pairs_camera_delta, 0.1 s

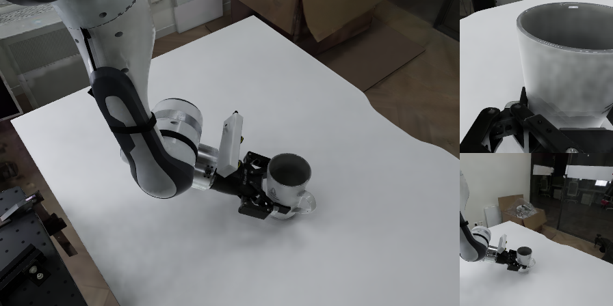R 120 86 865, 93 31 22, -10 75 -65, 75. Camera 767, 0 -64 -77

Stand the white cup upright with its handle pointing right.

position x=+5 y=-8 z=+15 rotation rx=+1.2 ry=+0.7 rz=-2.3 grip=-40
